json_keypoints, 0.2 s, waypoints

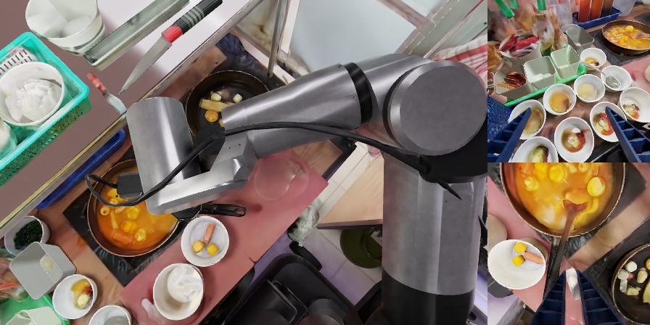R 380 -139 146, 7 8 -99, 77 -64 1, 14. L 244 403 179, 73 -34 -59, -42 -91 0, 101. Camera 245 -159 721, 16 -17 -97, -72 -69 0
{"right": {"points": [371.0, -148.2, 265.0, 366.8, -128.1, 145.5, 393.0, -149.9, 145.8]}, "left": {"points": [155.4, 443.9, 248.9, 218.0, 348.1, 178.4, 269.2, 457.8, 178.8]}}

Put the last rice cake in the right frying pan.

{"right": {"points": [376.3, -156.6, 248.1, 368.4, -135.0, 129.4, 390.1, -153.4, 128.1]}}
